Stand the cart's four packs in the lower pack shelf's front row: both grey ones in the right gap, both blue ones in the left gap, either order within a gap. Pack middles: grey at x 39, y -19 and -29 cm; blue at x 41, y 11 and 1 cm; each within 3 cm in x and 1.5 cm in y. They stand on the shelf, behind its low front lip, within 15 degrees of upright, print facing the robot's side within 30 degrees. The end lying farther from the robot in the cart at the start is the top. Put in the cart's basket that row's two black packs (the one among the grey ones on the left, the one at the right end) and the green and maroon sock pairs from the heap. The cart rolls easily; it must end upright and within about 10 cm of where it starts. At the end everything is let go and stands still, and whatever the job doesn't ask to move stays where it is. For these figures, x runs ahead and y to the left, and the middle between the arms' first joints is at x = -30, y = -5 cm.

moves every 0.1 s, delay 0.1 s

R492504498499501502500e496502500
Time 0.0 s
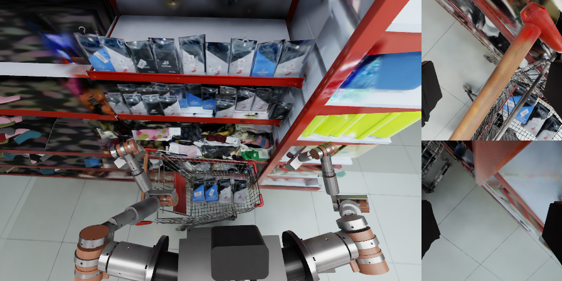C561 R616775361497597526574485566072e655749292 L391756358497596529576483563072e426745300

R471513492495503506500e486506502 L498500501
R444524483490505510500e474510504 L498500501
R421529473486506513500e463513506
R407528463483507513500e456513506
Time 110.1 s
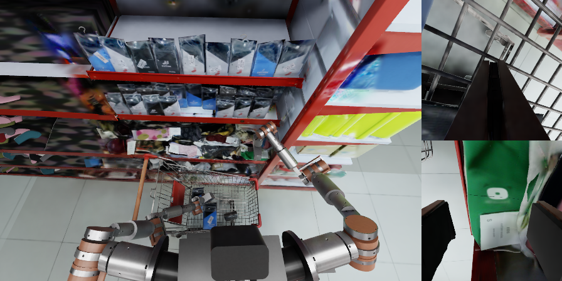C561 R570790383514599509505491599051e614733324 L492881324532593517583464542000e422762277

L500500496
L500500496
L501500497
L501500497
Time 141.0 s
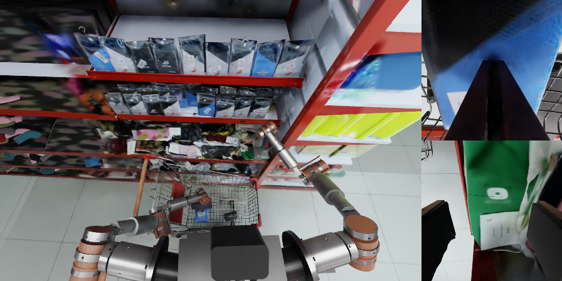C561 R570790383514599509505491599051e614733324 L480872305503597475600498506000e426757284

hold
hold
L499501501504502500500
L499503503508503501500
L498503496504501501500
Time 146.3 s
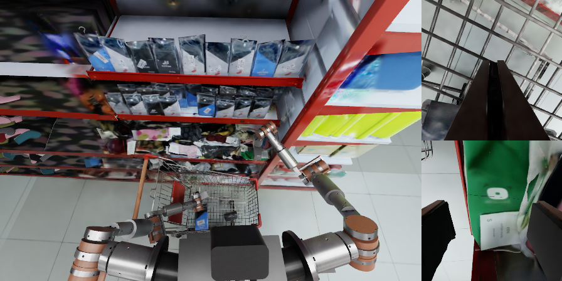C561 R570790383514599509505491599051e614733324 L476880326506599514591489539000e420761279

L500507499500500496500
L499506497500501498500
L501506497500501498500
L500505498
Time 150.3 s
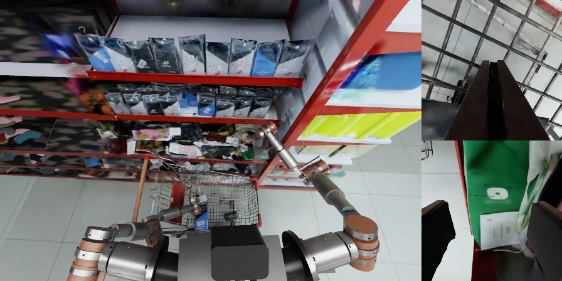C561 R570790383514599509505491599051e614733324 L476880322509599514591486539000e418763275

L499488497490500503500
L500488498490499503514
L501487498491499503507
L503487498490500502505
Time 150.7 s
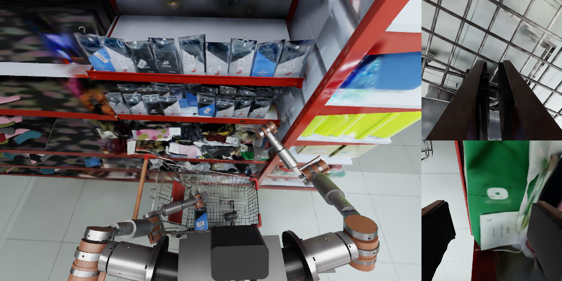C561 R570790383514599509505491599051e614733324 L475875321506600502591494540006e419761279

L503488498490500501506
L505487499491500498513
L504488499491499497511
L504488499491499498516e500490519
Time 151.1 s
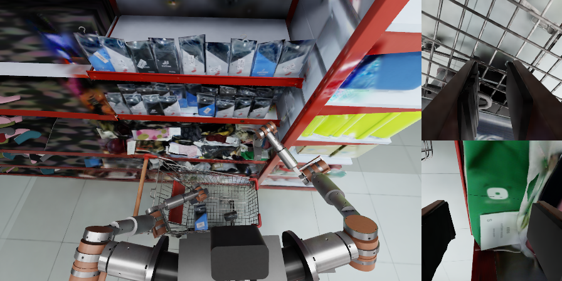C561 R570790383514599509505491599051e614733324 L477870321507599488592499540019e422758285

L505488499492499498513e501489520
L505487500492499498515
L504488498491498498512
L506488497492498499515
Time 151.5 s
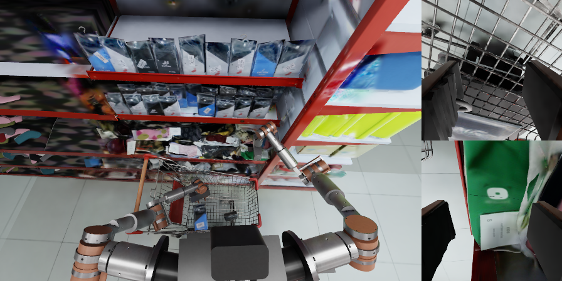C561 R570790383514599509505491599051e614733324 L479865321510597477592500540042e423753292

L505489496493499500512
L505489494494500500515
L506490493496500500511
L505491493497501500508
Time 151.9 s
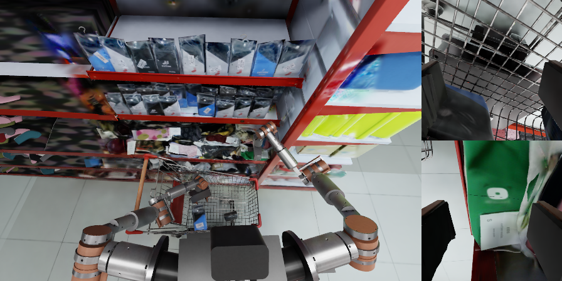C561 R570790383514599509505491599051e614733324 L480861316510593465591505541067e426750296

L503491492497503499505e496497507
L502495495498502499500e496497507
hold
hold
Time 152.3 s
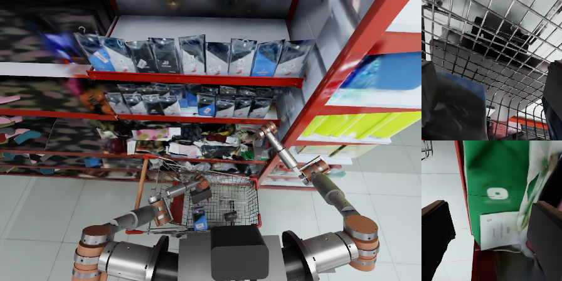C561 R570790383514599509505491599051e614733324 L481858314511592462592505539071e426750297

hold
hold
L501496495499504498500
L501493491498508497500
L502492489498512495500
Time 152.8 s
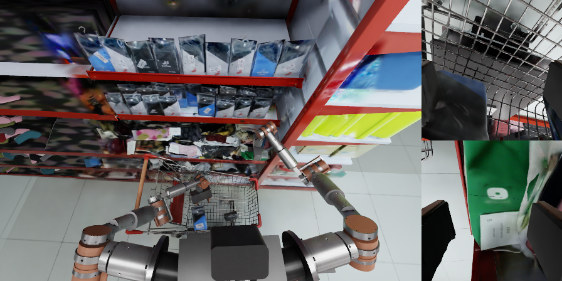C561 R570790383514599509505491599051e614733324 L482857313510591461594504534071e425750297

L503492488499515494500
L501496493499508497500
L501498496500506497500
L501497495500508496500
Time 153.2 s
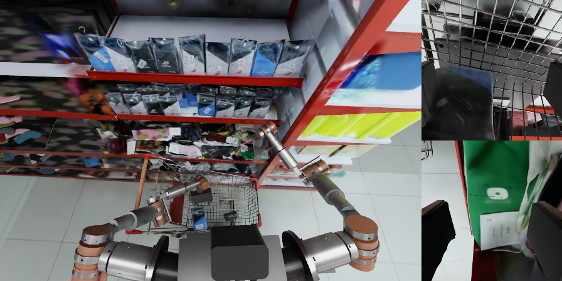C561 R570790383514599509505491599051e614733324 L483855310510590458598498520071e424751296

L501497494500509496500
L502497494500509496500
L502496492499512494500
L501495491499515493500
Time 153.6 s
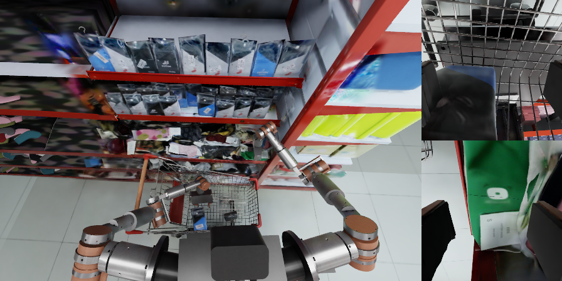C561 R570790383514599509505491599051e614733324 L483853307510590457599491506071e423752296

L501495491499516492500
L501496491499516492500
L500496491499516492500
L500496491499516492500
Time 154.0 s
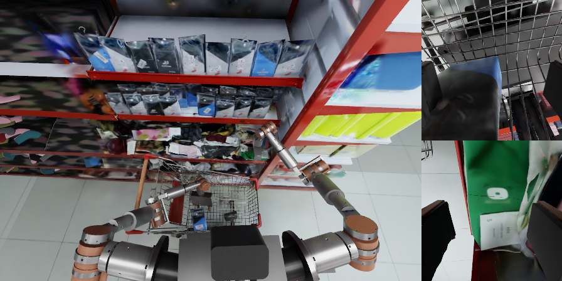C561 R570790383514599509505491599051e614733324 L484851303510588453596480482071e422752296

L499496492500516492500e498505494
L498496492500516491500e497505493
L498496491499515491500
L498496492499516491500
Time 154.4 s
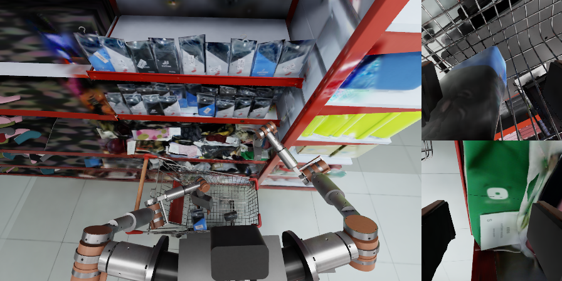C561 R570790383514599509505491599051e614733324 L483849299509586450584466457071e420753294

L497496493499516491500
L496496493500516491500
L496497494500516491500e496505493
L496497494499516491500e497505493
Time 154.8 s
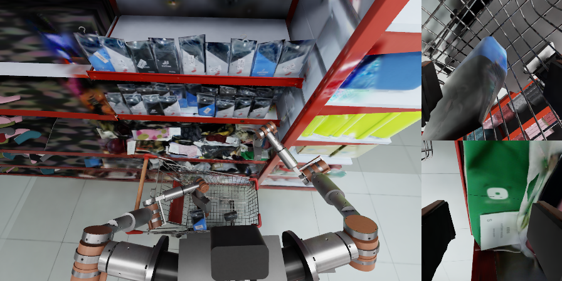C561 R570790383514599509505491599051e614733324 L481848296508585448565456438071e418754294

L497497493499514490500
L496497494500514491500
L494499496500515491500
L494499497500515491500
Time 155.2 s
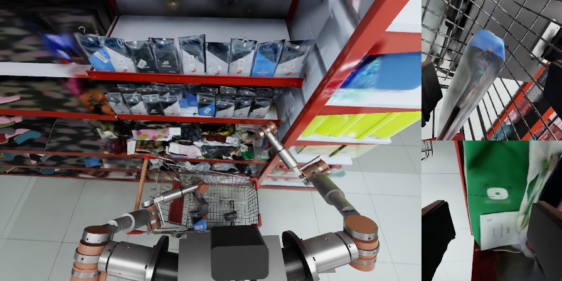C561 R570790383514599509505491599051e614733324 L480846294508583446542447426071e416755292

L496500499500508495500
L497501500500508495485e501502495
L496501501500511493485e502502496
L497501500499509493494
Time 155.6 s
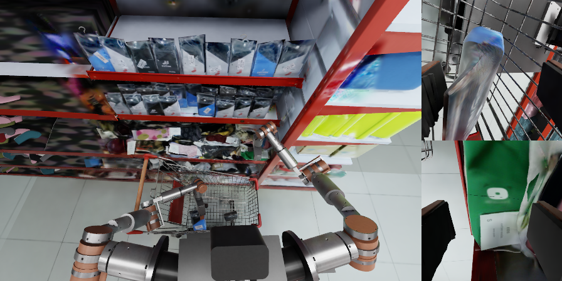C561 R570790383514599509505491599051e614733324 L479847294508583445524445420058e415755292

L497502501499508495485
L497502503500507496485
L498502503500506496494
L498502502500506496500
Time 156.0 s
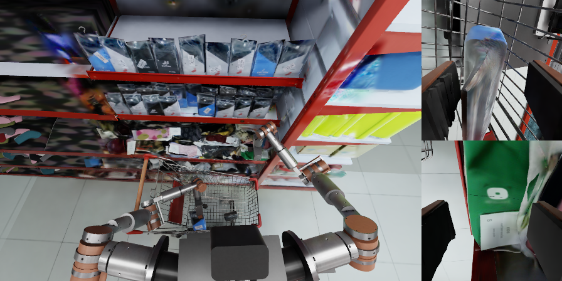C561 R570790383514599509505491599051e614733324 L477847294508582443511443419043e416755293

L499501502500504497486
L499501502500502498487
L500501502500502499495
L500501502
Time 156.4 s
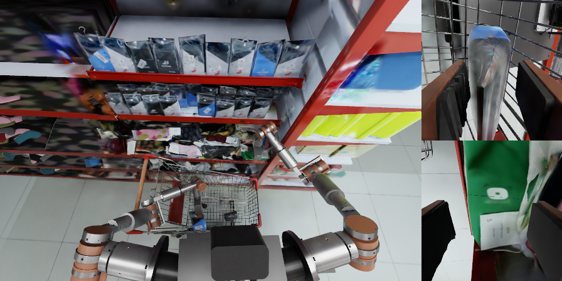C561 R570790383514599509505491599051e614733324 L476848295507582443506443418030e416754294

L500501502500502499500
L500502502
L500502502500501499488e503501497
L500501502500500499488e503501497
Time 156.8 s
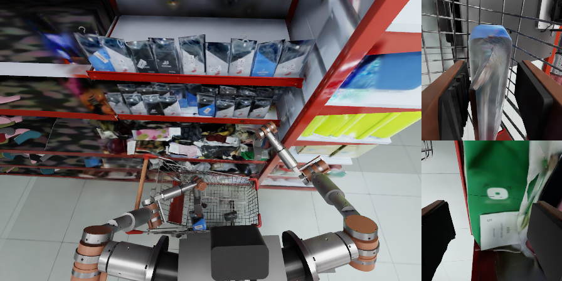C561 R570790383514599509505491599051e614733324 L477848296507582443503443418023e417754294

L501501501500499500495
L500501502
L500501502
L500501502
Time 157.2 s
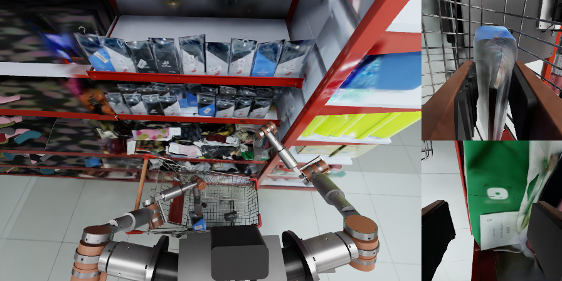C561 R570790383514599509505491599051e614733324 L476849296507582443503443418020e418754294

L500501501500501500480
L500500500500501500480
L500500500500500500484
L500500500500500500484
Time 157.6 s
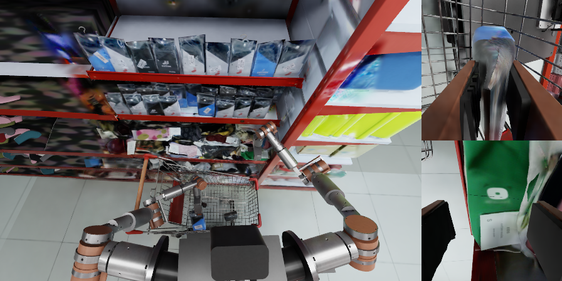C561 R570790383514599509505491599051e614733324 L476849297507582443503442418016e419753295

L500500500500500500484
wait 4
L504494506e502498503
L513475521503502498490e505493509
L524450541506504497490e508486517
L532427557509505497490e514478525
L534406566513505496490e516472529
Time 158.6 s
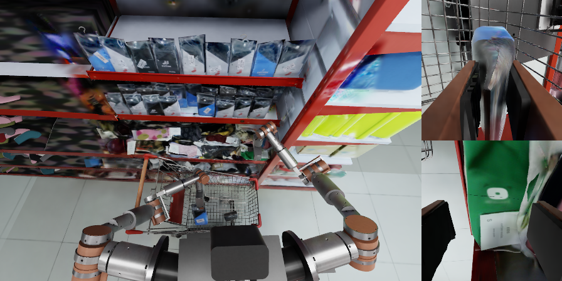C561 R570790383514599509505491599051e614733324 L484830312506586449497449414016e422747301

L530390568516505496490e516468530
L522381565518505497490e518463530
L514378557520504497490e519460528
L506381546520502498490e517460525
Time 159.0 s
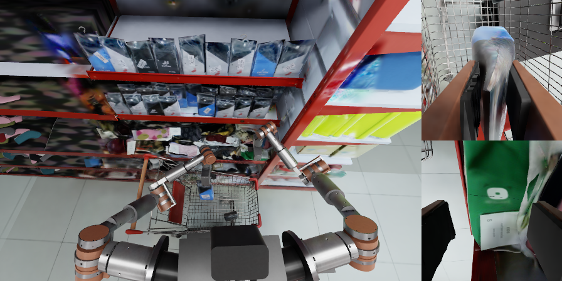C561 R570790383514599509505491599051e614733324 L492782338505596472489472405016e429733313

L499392535519500498490e516462521
L495409524517500498490e513467516
L493432515512499499490e510474511
L495460508507499499490e506484506
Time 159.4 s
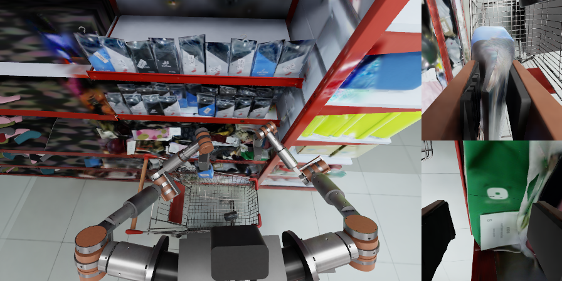C561 R570790383514599509505491599051e614733324 L489743349506600495489496401016e434720320

L499485503503500499490e502494502
L500498501
L500500500
hold
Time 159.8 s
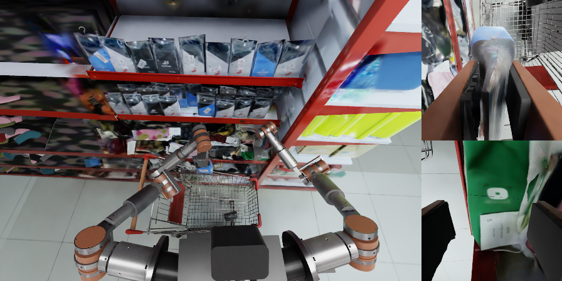C561 R570790383514599509505491599051e614733324 L489739350506600497490498401016e435716322

hold
L499493508503500500490e501496502
L495474528509499499490e502485506
L488450549517498499490e504472512
L481428562523497499490e505462514
L474413563526496500490e506455514
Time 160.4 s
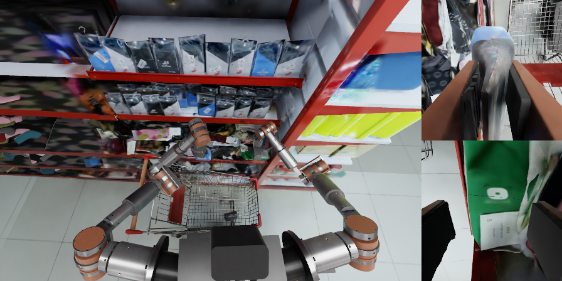C561 R570790383514599509505491599051e614733324 L484725365507598516491517402016e436709325

L468407555525495501490e505453512
L467412542521495502490e504455509
L471428528516496502490e504463506
L481455515510497501490e502478503
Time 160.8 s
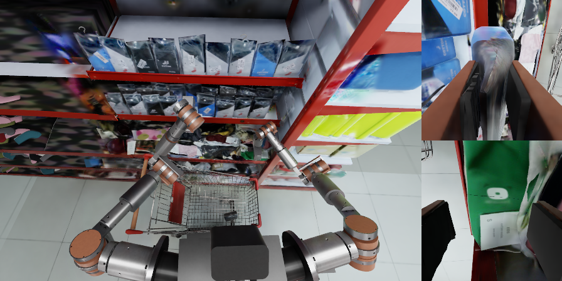C561 R570790383514599509505491599051e614733324 L469685387501587550496550414016e438692329

L493483505504499500490e501492501
L499497500
hold
hold
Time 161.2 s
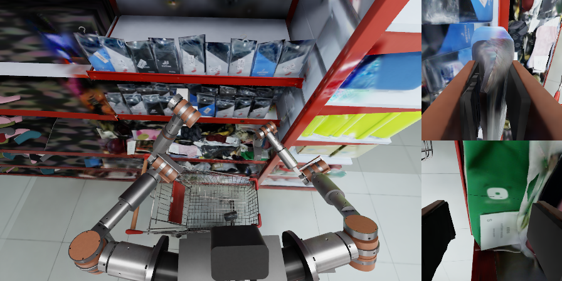C561 R570790383514599509505491599051e614733324 L467681388500585553497553415016e438687330

hold
L501503506500500501506
L502505511
L502506512
L501505512500500500506e485495507
L501505512e482494509
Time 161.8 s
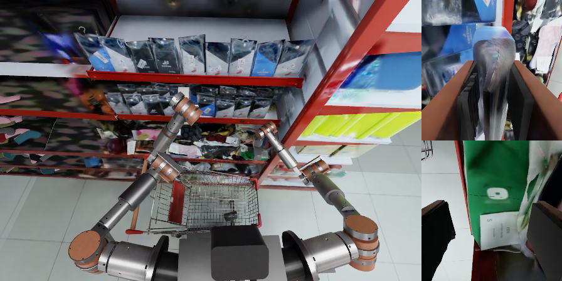C561 R570790383514599509505491599051e614733324 L468683393500585553496553415018e436687330

L500505513
L501503507
L500504506
L501507508e490498504
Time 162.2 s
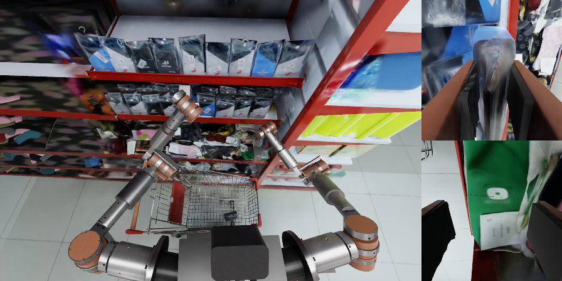C561 R570790383514599509505491599051e614733324 L469685397500585553496553415018e432686332

L501505505e489497505
L498505503
L500507502
L500508501
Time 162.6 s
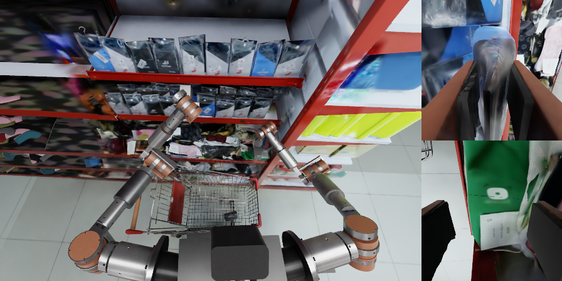C561 R570790383514599509505491599051e614733324 L469688398499585552496552415018e429686333

L500507501
L500507501e492502503
L500507500e491501503
L498506501
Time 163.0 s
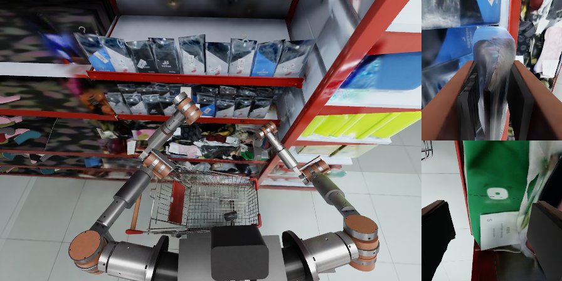C561 R570790383514599509505491599051e614733324 L469691399499585553496553415018e428688333

L499505501
L500505501
L500505500
L500504500
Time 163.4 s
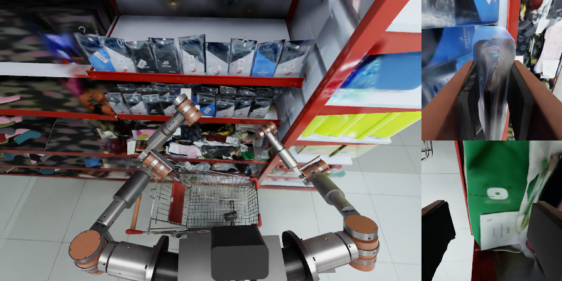C561 R570790383514599509505491599051e614733324 L469693399499585553496553415018e427689334

L500504500
L500503500
L500503500e495499502
L500503500e494498502
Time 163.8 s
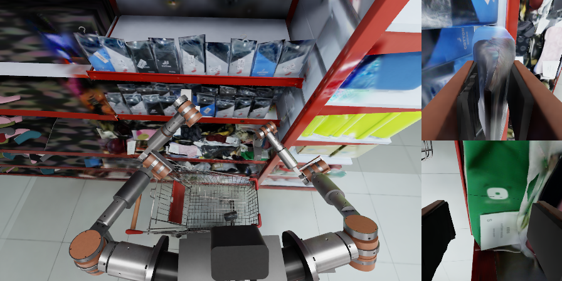C561 R570790383514599509505491599051e614733324 L469694399499585553497553415018e426690334

L499502501
L500502500
L500502500
L500503500
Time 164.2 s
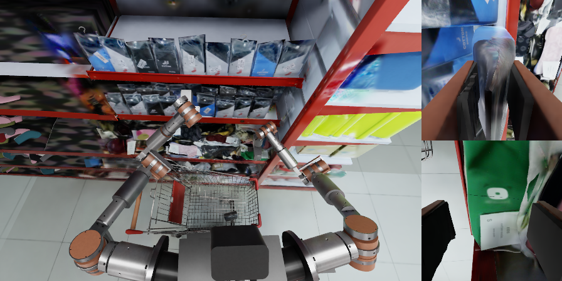C561 R570790383514599509505491599051e614733324 L469695399499585553497553415018e425690334

L500503500
L500503500
L500502500
L500502500
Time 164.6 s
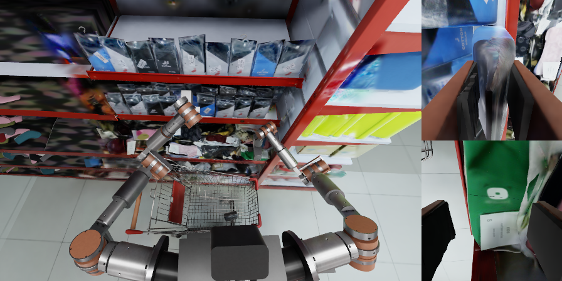C561 R570790383514599509505491599051e614733324 L469696399499585553497553415018e425691334

L500503501
L500503500
hold
hold
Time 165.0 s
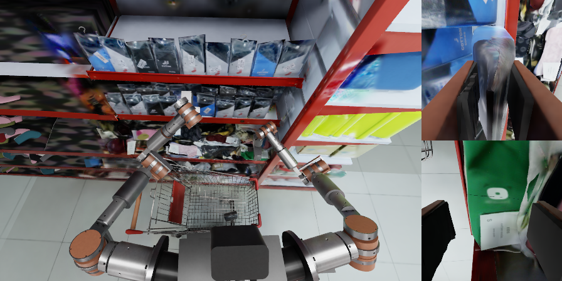C561 R570790383514599509505491599051e614733324 L469696400500585553497553415018e425692334

hold
hold
L500500502500499500514
L500500504500499500506
L500496508504500500508
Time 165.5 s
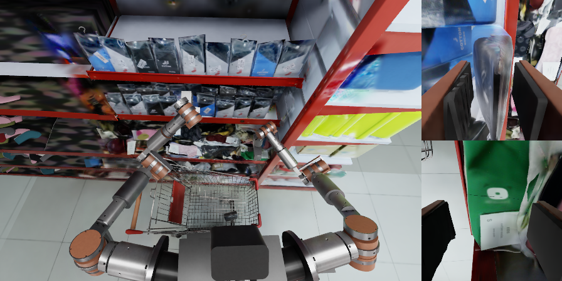C561 R570790383514599509505491599051e614733324 L468697400499585553497553415026e424692334

L501493512509500499508
L500495508506500499500
L500496506509500500509
L501492509515500499509
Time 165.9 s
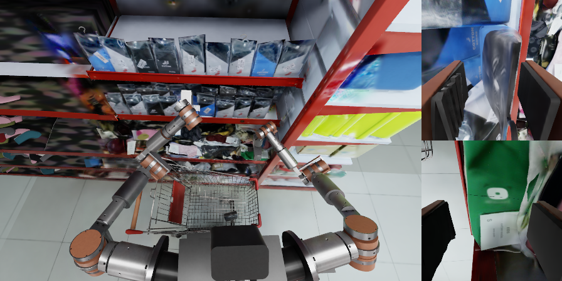C561 R570790383514599509505491599051e614733324 L469695404499579561497561421037e423694334

L500494510515500499508
L500495512514500499505
L500497513512500500500
L500498513510500500500
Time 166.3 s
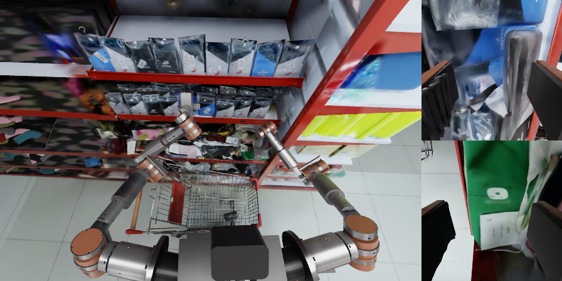C561 R570790383514599509505491599051e614733324 L469691409500563578497578437048e418700333

L501498514510500499500
L500498514509500499500
L500499514508500500506e498512496
L500498514508499500506e500512496
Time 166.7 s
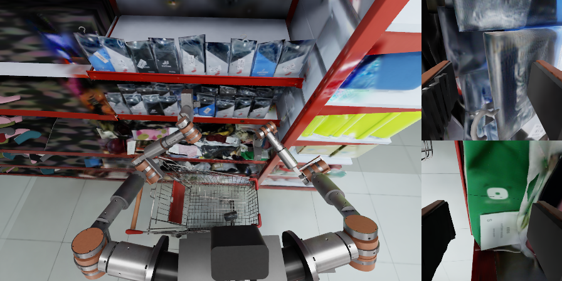C561 R570790383514599509505491599051e614733324 L469690415501552585498585448050e415704333

L501500513507499499500
L501500512506500499500
L500500508503500500500
L499499500
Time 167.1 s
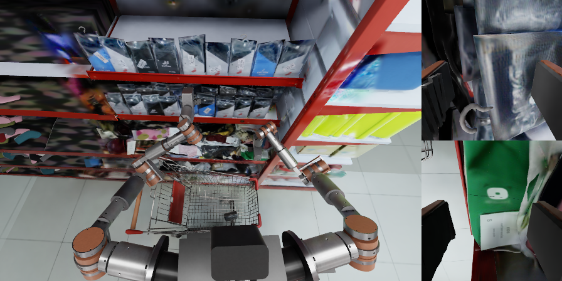C561 R570790383514599509505491599051e614733324 L470689420501544590499590456054e414707332

L499497494
L499496492
L500496492e505505497
L500497493e505505497
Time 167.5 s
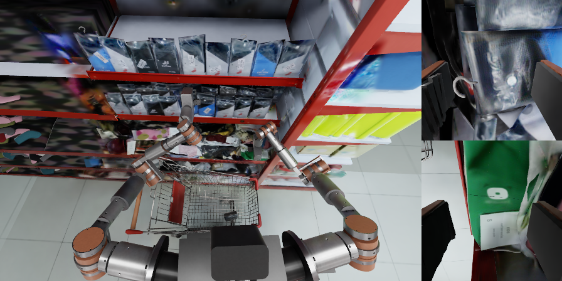C561 R570790383514599509505491599051e614733324 L469688417500543590498590457054e414708332

L501499494
L500498495
L500498495
L500498495499500500500
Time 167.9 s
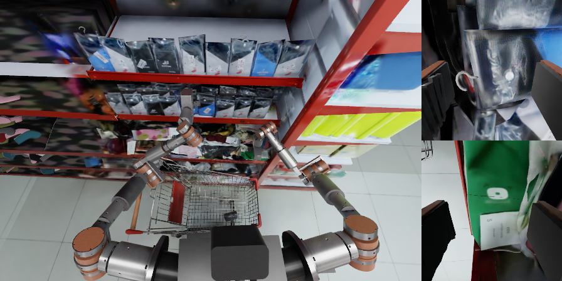C561 R570790383514599509505491599051e614733324 L469688415500544590499590456054e415709331

L500498496
L500498496
L500499497
L500499498
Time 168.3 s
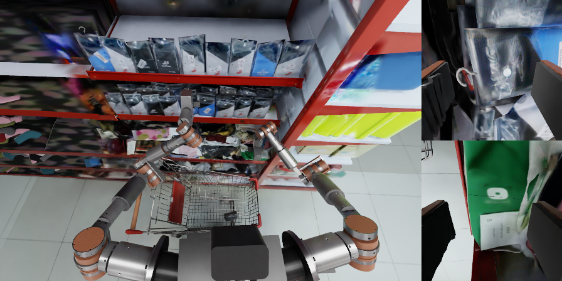C561 R570790383514599509505491599051e614733324 L469687414500544590499590456054e416708331

L500499498
L500499497
L500499497
L500499498
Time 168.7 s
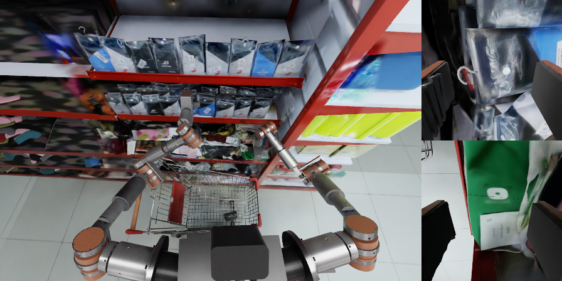C561 R570790383514599509505491599051e614733324 L469687413500545590499590455054e416708331

L500499498
L500499498
L500499498499500500500
L500499497
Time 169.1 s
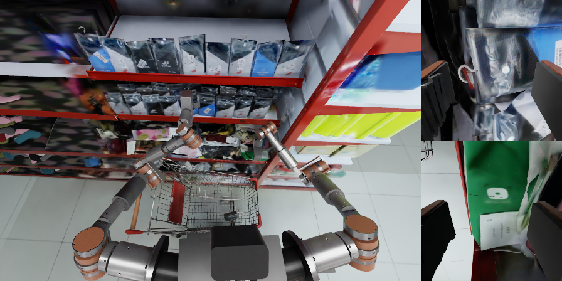C561 R570790383514599509505491599051e614733324 L469687412500545589499589455054e416708331

L500499497
L500499498
L500499498
L500498498
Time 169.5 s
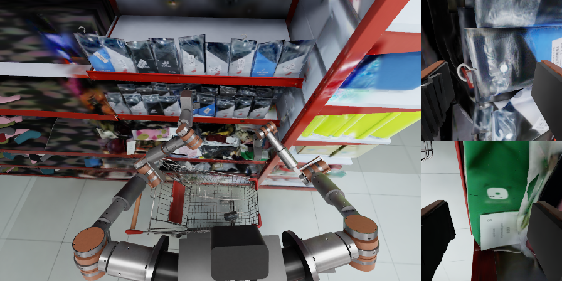C561 R570790383514599509505491599051e614733324 L469686411500545589499589455054e416708331

hold
hold
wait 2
L489502500498501500500e490500502
L463506499495502501500e465501505
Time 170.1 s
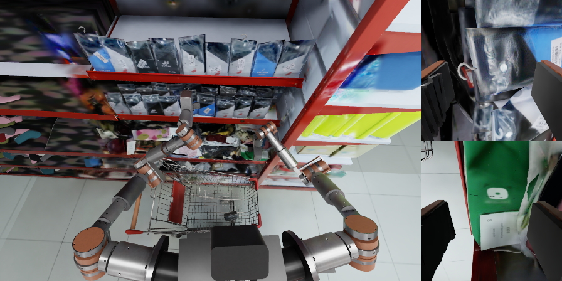C561 R570790383514599509505491599051e614733324 L469686410501546589498589454054e414708331

L436506495494504503500e439499506
L425503487494505504500e426497502
L431500482495505505500e431494498
L454498486497504504500e454494496
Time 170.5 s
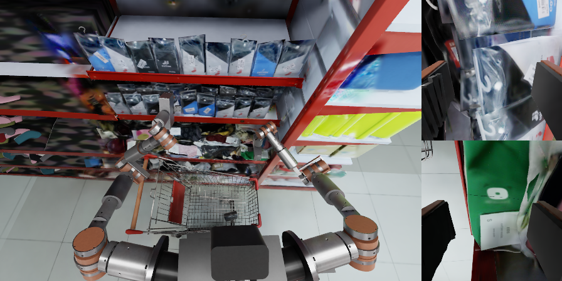C561 R570790383514599509505491599051e614733324 L441688404505555584490583446054e392707332

L480499494e481498498
L496500499
hold
hold
